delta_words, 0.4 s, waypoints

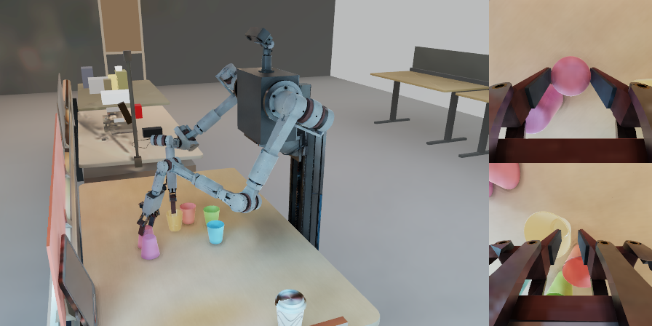R -324 871 1770, 2 99 -14, -19 14 97, 26. L -414 881 1598, -31 94 13, 40 0 92, 57. Base. Head 0 50. Camera 956, 0 34 94, 100 0 0

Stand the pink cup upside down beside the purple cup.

R down 19 near 4 tipaway 0 close 2 L left 1 down 2 tipaway 0 open 15 E500499
